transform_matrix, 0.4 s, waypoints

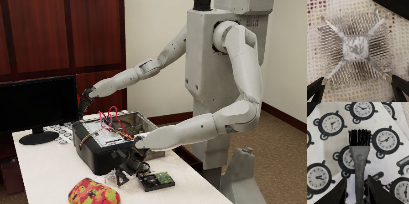R 734 -451 29, 57 -5 -82, -9 -100 0, 28. L 601 294 31, 27 -33 -90, -78 -63 0, 89. Base. Head 0 48. Camera 938 1577 881, -32 -88 -34, -94 35 0
right matrix: 0.815 -0.089 0.573 0.734 -0.070 -0.996 -0.054 -0.451 0.575 0.004 -0.818 0.029; gripper: 0.028
left matrix: 0.572 -0.775 0.267 0.601 -0.700 -0.632 -0.334 0.294 0.428 0.005 -0.904 0.031; gripper: 0.089
base: 0.000 0.000 0.000
head: 0.000 0.831

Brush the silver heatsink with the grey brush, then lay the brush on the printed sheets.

right matrix: 0.809 -0.102 0.578 0.720 -0.088 -0.995 -0.054 -0.449 0.581 -0.007 -0.814 0.079; gripper: 0.029
left matrix: 0.574 -0.776 0.262 0.594 -0.700 -0.631 -0.335 0.296 0.425 0.009 -0.905 0.064; gripper: 0.090
